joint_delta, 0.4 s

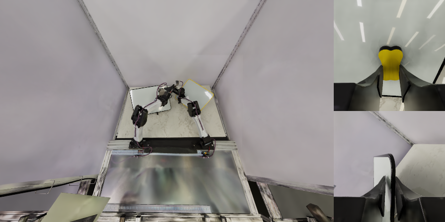R joints 20 160 123 54 -38 66, 593 55 158, 48 84 26, 59 -9 -80, 15. L joints -35 116 89 -27 -40 -36, 451 103 105, 73 27 -63, 29 -95 -7, 27. Camera -165 16 949, 50 2 -86, 1 -100 -2

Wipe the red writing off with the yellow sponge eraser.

R503500498505505500494 L494513502494505484473
